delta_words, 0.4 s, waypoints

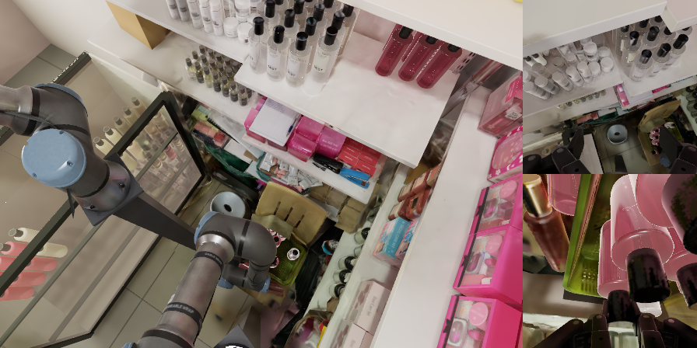R 63 1415 90, 68 72 -12, 17 1 99, 28. L -211 343 537, 35 89 29, 65 -1 -76, 88. Camera 645, 0 93 37, 100 0 0

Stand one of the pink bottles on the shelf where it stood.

R right 1 up 173 away 4 tipaway 0 close 28
